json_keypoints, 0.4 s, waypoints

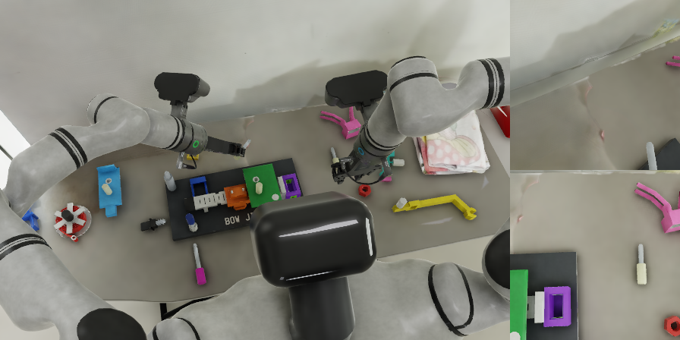R 281 -168 132, 17 1 -98, 3 -100 0, 29. L 403 29 90, 20 -56 -80, -54 -75 39, 12. Camera -61 85 870, 47 -9 -88, -20 -98 0
{"right": {"points": [260.4, -168.9, 250.6, 280.6, -143.4, 132.6, 281.9, -192.3, 132.4]}, "left": {"points": [379.0, 97.0, 186.3, 394.2, 17.6, 96.2, 411.3, 41.1, 83.9]}}

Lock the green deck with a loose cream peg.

{"right": {"points": [260.5, -168.8, 250.8, 280.7, -143.6, 132.7, 282.0, -191.9, 132.5]}, "left": {"points": [371.2, 99.5, 203.4, 363.2, 11.4, 121.7, 372.1, 24.4, 109.3]}}
